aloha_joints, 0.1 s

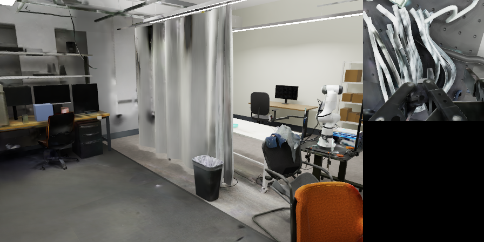R joints -121 -1 -36 -169 4 159 6, 258 115 60, -17 -3 -99, -23 97 1, 46. Camera -3102 -1090 967, 62 75 -22, 77 -64 0
[-2.110, -0.011, -0.622, -2.942, 0.076, 2.771, 0.103, 0.53]

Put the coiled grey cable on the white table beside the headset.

[-2.094, 0.053, -0.595, -2.932, 0.171, 2.806, 0.046, 0.52]
